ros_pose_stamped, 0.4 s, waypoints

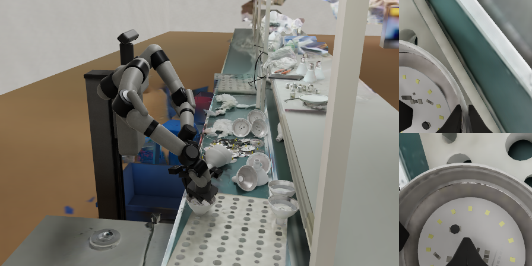R 351 -375 95, -10 48 -87, 86 -40 -32, 0. L 304 -343 101, -4 -46 -89, -75 61 -28, 5. Camera 482 -1755 879, -9 93 -34, 100 10 0
right_pose: {position: {x: 0.3511, y: -0.3755, z: 0.0946}, orientation: {x: -0.831, y: -0.495, z: -0.081, w: 0.239}}
right_gripper: {position: 0.0000}
left_pose: {position: {x: 0.3043, y: -0.3433, z: 0.1013}, orientation: {x: 0.393, y: -0.889, z: 0.207, w: 0.114}}
left_gripper: {position: 0.0048}

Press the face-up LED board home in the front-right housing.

right_pose: {position: {x: 0.3489, y: -0.3763, z: 0.0877}, orientation: {x: -0.834, y: -0.492, z: -0.077, w: 0.237}}
left_gripper: {position: 0.0000}
